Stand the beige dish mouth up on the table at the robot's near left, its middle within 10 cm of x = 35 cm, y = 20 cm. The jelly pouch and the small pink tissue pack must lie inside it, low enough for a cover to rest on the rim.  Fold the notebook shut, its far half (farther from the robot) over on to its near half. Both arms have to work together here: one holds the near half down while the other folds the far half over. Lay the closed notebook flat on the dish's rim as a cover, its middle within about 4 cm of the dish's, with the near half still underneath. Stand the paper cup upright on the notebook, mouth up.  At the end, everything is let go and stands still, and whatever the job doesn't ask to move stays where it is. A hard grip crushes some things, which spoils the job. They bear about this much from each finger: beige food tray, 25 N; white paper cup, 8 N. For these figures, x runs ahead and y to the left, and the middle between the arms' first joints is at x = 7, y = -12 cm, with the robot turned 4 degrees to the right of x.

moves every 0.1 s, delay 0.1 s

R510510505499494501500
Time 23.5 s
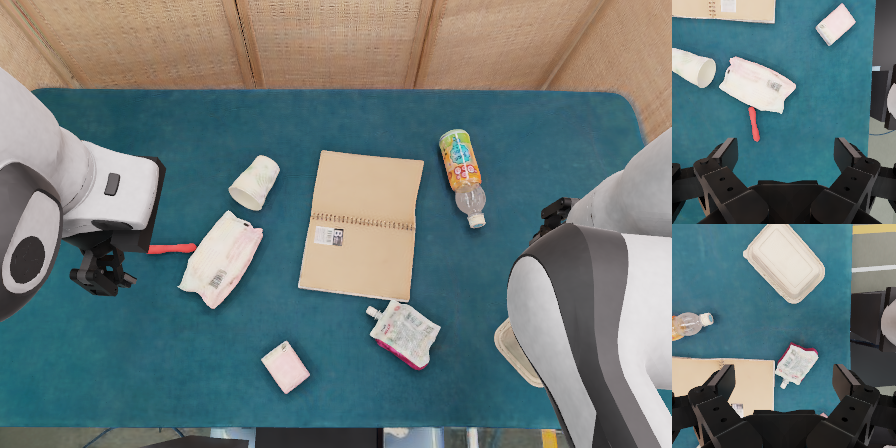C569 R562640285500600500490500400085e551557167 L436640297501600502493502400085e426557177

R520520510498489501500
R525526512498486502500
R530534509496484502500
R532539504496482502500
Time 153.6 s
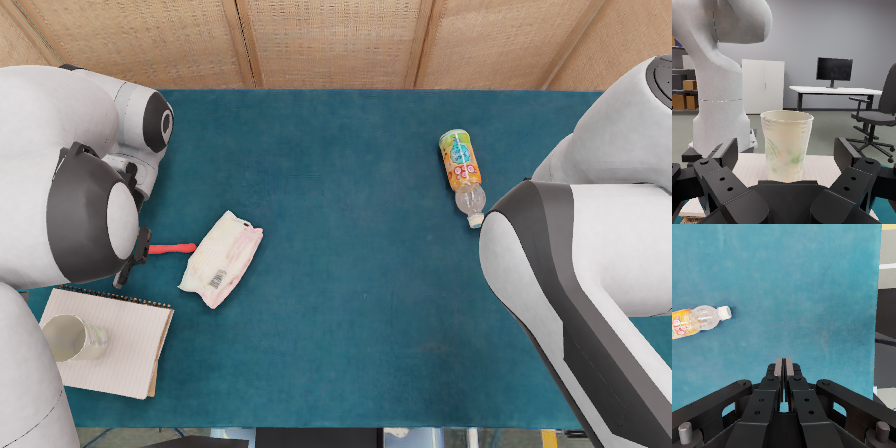C569 R559646299500600500491500400001e558551182 L402674296483499401402496517085e427591286

L501494511497499500500
L498498505496499501500
L497500504496499501500
L497500504496499501500
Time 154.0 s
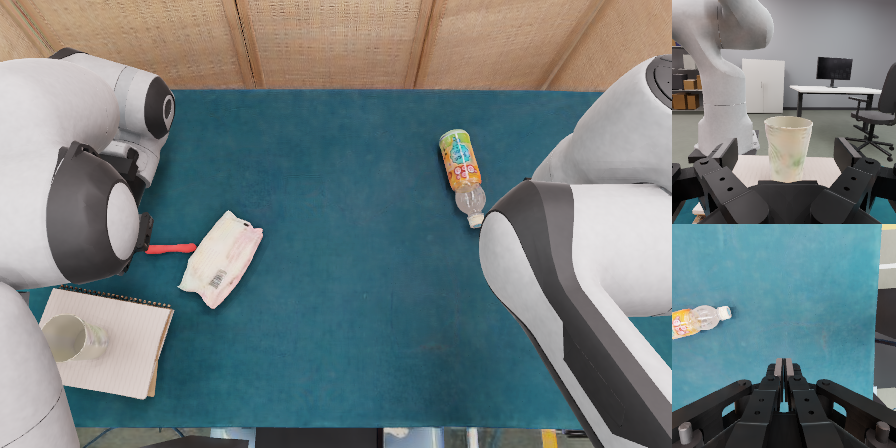C569 R559646299500600500491500400001e558551182 L403673298483499401401496517085e427591286

L497500504
L497500504
L498499503
L499499502
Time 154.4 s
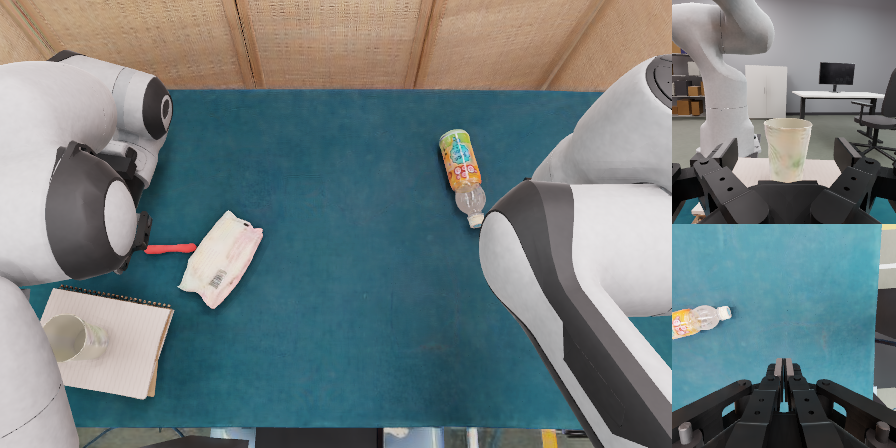C569 R559646299500600500491500400001e558551182 L403673298485496401401497515085e425594287

hold
hold
hold
hold
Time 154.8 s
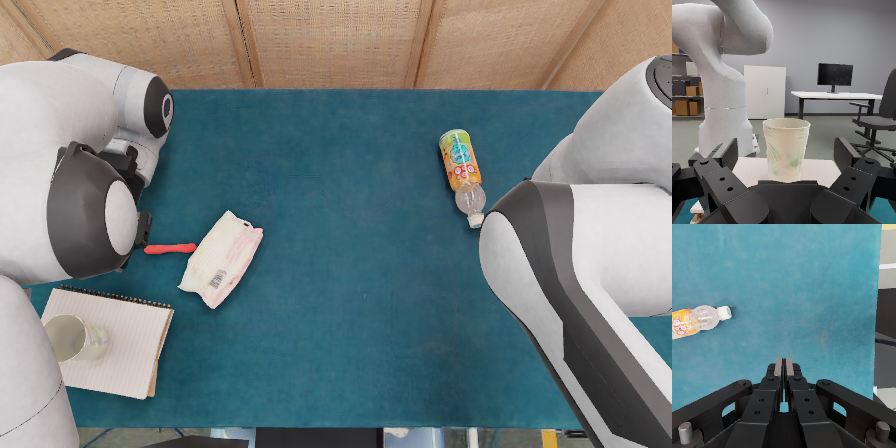C569 R559646299500600500491500400001e558551182 L402673299484496401401497516085e425594287

hold
L500499498
hold
hold
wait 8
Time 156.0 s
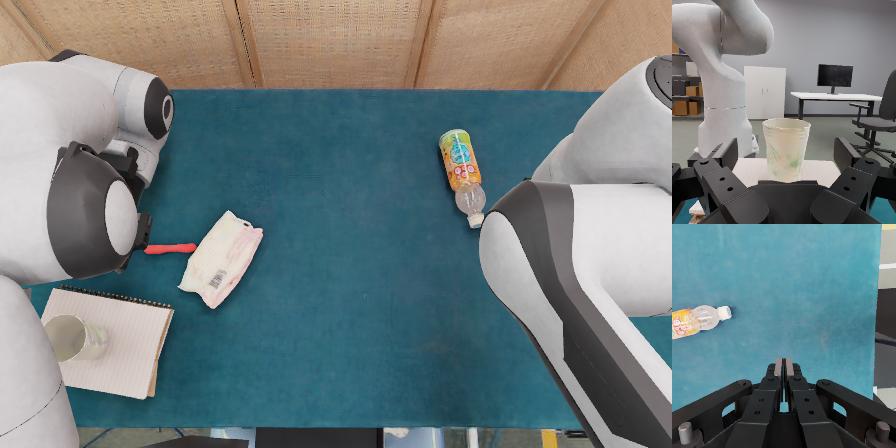C569 R559646299500600500491500400001e558551182 L402673299484495401401496516085e425594287

hold
hold
hold
hold
hold
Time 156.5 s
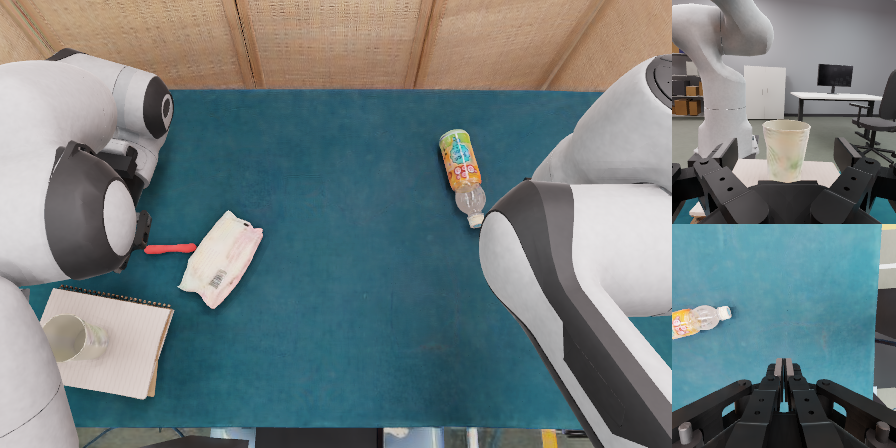C569 R559646299500600500491500400001e558551182 L402672298484496401401496516085e425594287

hold
hold
hold
hold
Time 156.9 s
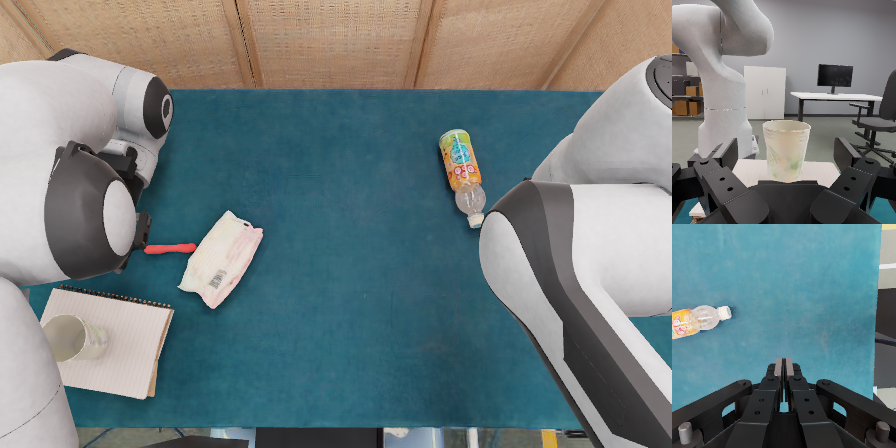C569 R559646299500600500491500400001e558551182 L402672298484495401401496516085e425594287

hold
hold
hold
hold
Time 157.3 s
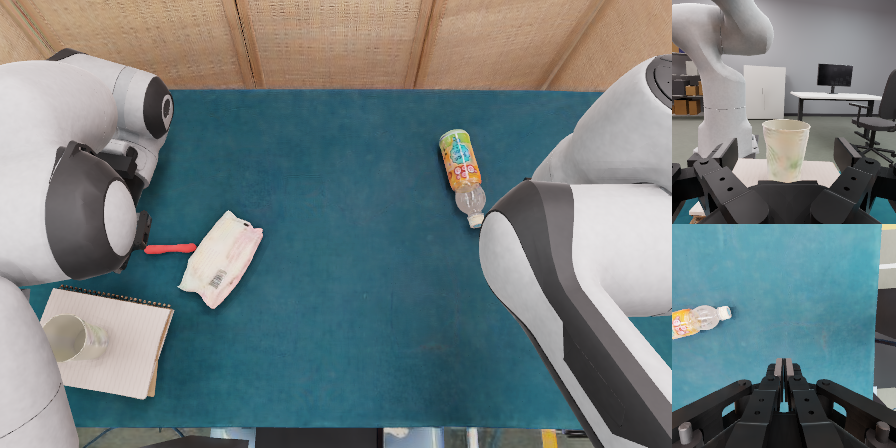C569 R559646299500600500491500400001e558551182 L402673298484496401401496516085e426594287

hold
hold
hold
hold
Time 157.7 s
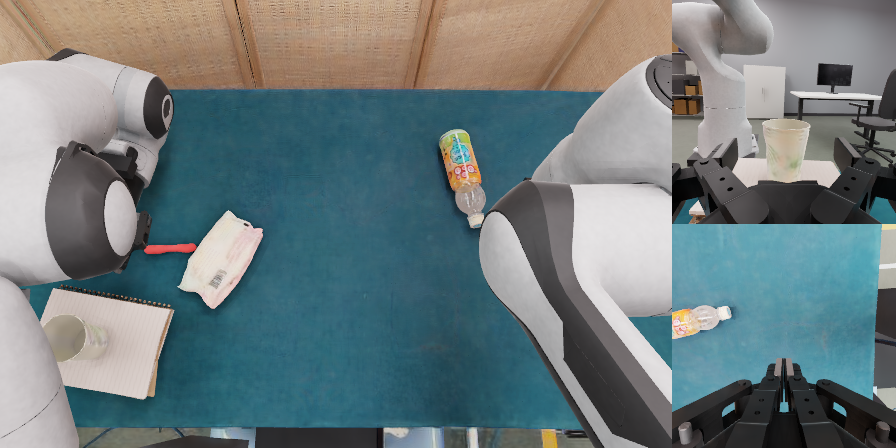C569 R559646299500600500491500400001e558551182 L402673298484496401401496516085e426594287

done
